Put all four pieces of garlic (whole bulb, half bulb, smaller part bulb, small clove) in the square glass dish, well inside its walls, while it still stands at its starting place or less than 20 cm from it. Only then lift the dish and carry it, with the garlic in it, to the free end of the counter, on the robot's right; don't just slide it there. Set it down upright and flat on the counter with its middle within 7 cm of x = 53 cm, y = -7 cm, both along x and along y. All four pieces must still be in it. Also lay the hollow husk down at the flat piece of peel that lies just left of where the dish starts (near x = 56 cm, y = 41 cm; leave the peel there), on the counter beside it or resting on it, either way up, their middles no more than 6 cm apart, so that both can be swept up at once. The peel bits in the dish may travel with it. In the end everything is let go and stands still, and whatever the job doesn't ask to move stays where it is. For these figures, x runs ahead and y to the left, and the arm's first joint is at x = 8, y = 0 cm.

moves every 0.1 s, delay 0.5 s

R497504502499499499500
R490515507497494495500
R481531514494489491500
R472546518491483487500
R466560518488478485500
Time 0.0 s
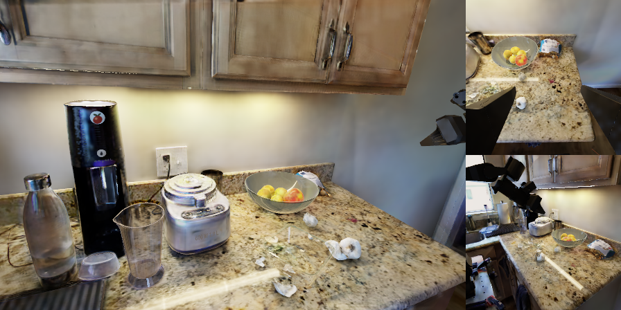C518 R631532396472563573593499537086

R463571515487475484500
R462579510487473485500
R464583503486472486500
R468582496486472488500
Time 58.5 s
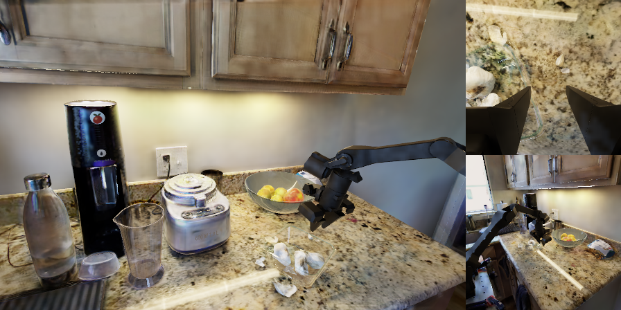C518 R574606408483598513589510544046

hold
hold
hold
hold
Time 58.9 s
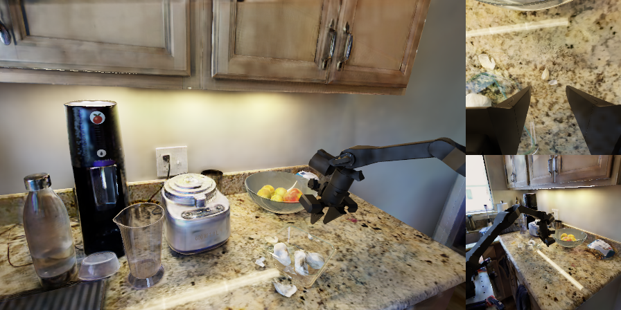C518 R576606413481597516594513532046

hold
R499506501500500500495
R498512502500500500495
R497514502500500500490
R497514502500500500490
R498512502500500500495
R498510502
R499509502500500500496
R498508502500500500495
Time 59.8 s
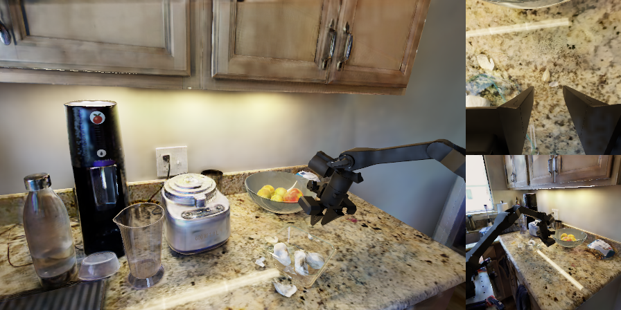C518 R575609414480597516594514532038

R498508501
R499507501500500500505
R499507501
R500507501
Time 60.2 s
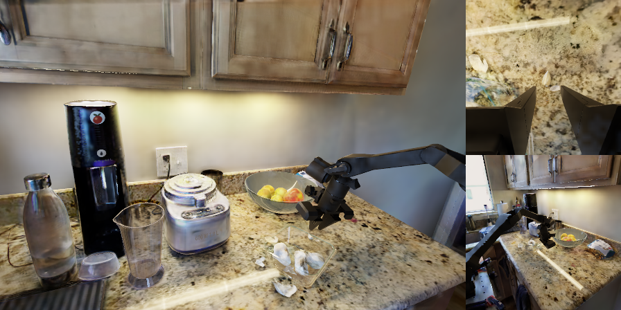C518 R575613414480597516594514532031

R499506500
R500506501
R499505501
R499505501
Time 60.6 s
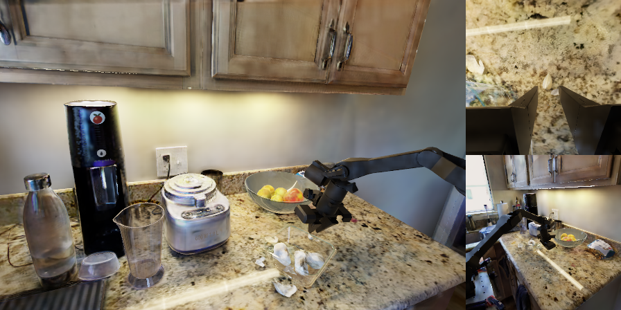C518 R574616415480597516594514532027

R499504501
R500504502
R498504501
R499503501
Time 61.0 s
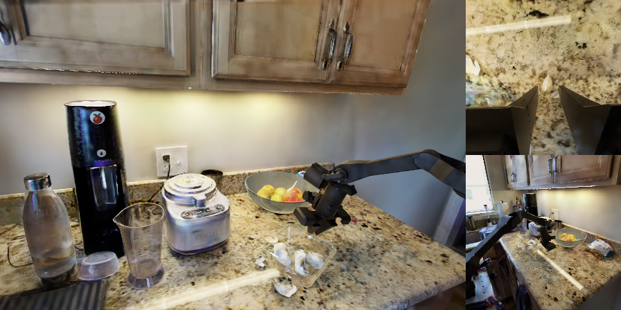C518 R574618415480597516594514532027

R500504501
R500505501
R499504501
R499502500500500500495
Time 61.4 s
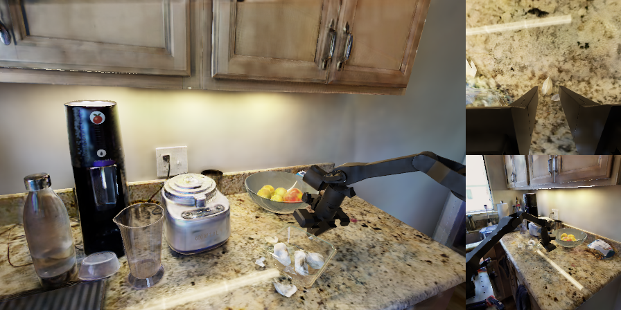C518 R573620415480597516594514532027

R500501500500500500495
R500501501500500500490
R501501500500500499491
R500500500500500500490
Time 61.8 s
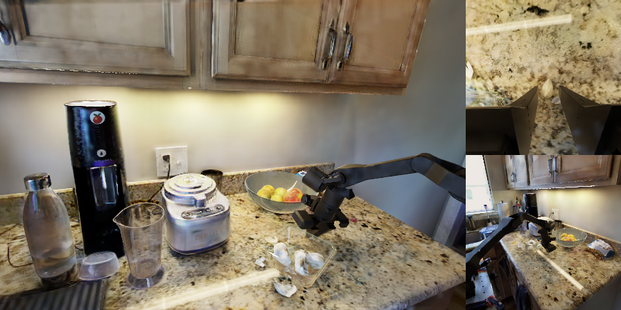C518 R573622415480597516594514532027

R500500500500500500494
R500501500500500500495
R500500500500500500494
R500500500500500500495
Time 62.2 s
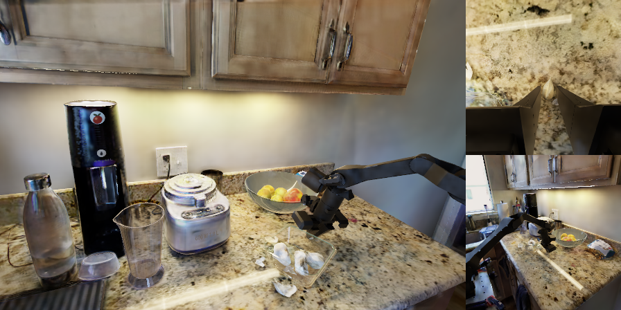C518 R573622416480597516594514532016

R501500501500500500495
R500500499500500500505
hold
hold
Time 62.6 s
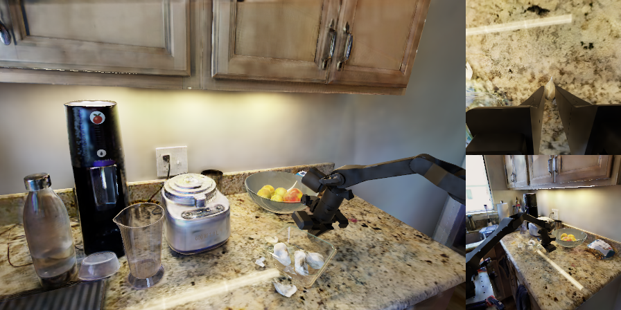C518 R573622416480597516594514532011

hold
hold
R499498500
R500496500
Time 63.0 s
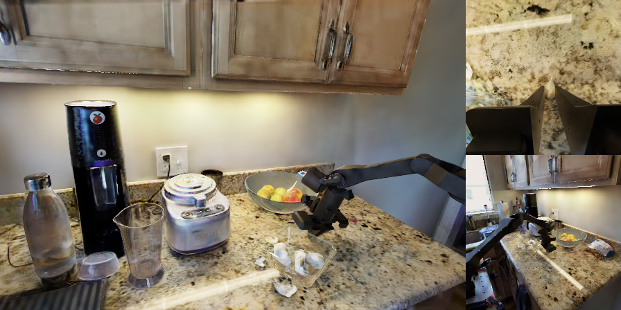C518 R573622416480597516594514532011

R500490500
R500485500
R500485501
R500486501502497500500
R500485500503494499500
